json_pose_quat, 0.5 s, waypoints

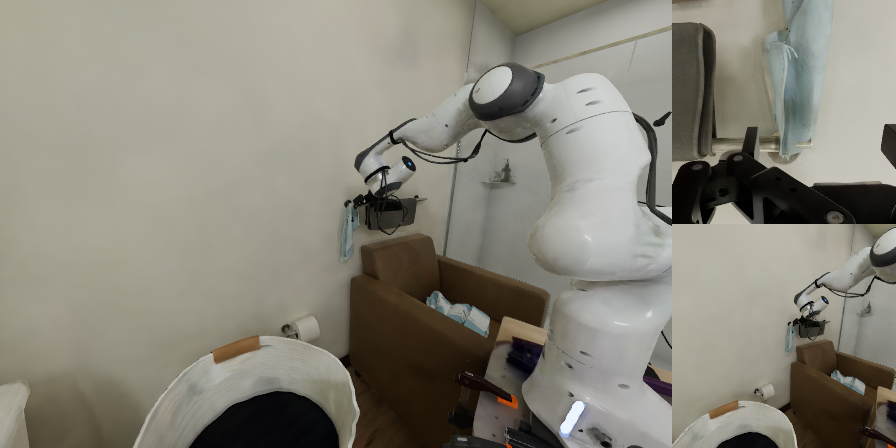R 722 -334 290, 76 -30 -58, 36 93 0, 88. Camera 111 537 446, 65 -73 -22, -74 -67 1
{"arm": {"position": [0.722, -0.334, 0.290], "rotation": [0.452, 0.163, 0.873, -0.085], "gripper": 0.088}}

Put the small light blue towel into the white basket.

{"arm": {"position": [0.825, -0.374, 0.220], "rotation": [0.451, 0.162, 0.874, -0.084]}}
